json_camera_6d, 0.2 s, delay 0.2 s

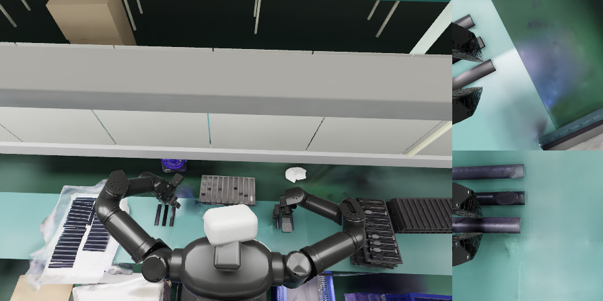R 301 395 1397, 0 52 85, -100 -3 1, 19. L -307 323 1414, 3 46 88, 87 42 -26, 34. Camera 1436, 1 -52 -85
{"right": {"position": [0.301, 0.395, 1.397], "rotation": [-0.031, 0.851, -0.524, -1.000, -0.028, 0.013], "gripper": 0.019}, "left": {"position": [-0.307, 0.323, 1.414], "rotation": [0.494, -0.777, 0.389, 0.869, 0.424, -0.256], "gripper": 0.034}}

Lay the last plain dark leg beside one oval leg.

{"right": {"position": [0.301, 0.395, 1.397], "rotation": [-0.031, 0.851, -0.523, -1.000, -0.028, 0.014], "gripper": 0.008}, "left": {"position": [-0.227, 0.289, 1.419], "rotation": [0.880, -0.442, 0.176, 0.472, 0.768, -0.432], "gripper": 0.034}}
